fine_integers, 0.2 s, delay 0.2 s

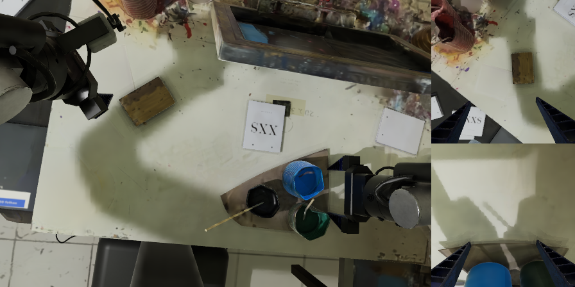R 269 -366 14, -1 10 -99, -99 -11 0, 103. L 428 183 186, 27 -31 -91, -76 -65 0, 101. Camera 292 41 873, 6 -13 -99, 14 -98 14
26919,-36563,1414,-22829,20536,1229,10340,42826,18278,18631,26524,-12155,5663,10104

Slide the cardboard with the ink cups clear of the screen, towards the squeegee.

29208,-36170,1454,-23303,19986,1227,10340,42821,18300,18608,26534,-12165,5656,10232
